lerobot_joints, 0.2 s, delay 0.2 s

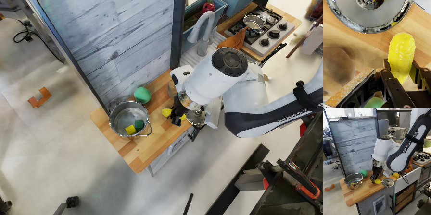R joints -4 71 19 -86 -50 167 16, 679 212 24, 26 15 -95, -52 85 -1, 34. Camera 508 423 616, 33 -30 -90, -67 -74 0
{"j1.pos": -3.8, "j2.pos": 71.3, "j3.pos": 18.7, "j4.pos": -85.5, "j5.pos": -50.1, "j6.pos": 167.2, "j7.pos": 16.3, "grip.pos": 37}

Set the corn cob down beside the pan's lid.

{"j1.pos": -3.9, "j2.pos": 72.0, "j3.pos": 19.9, "j4.pos": -84.5, "j5.pos": -48.1, "j6.pos": 166.0, "j7.pos": 13.6, "grip.pos": 0}
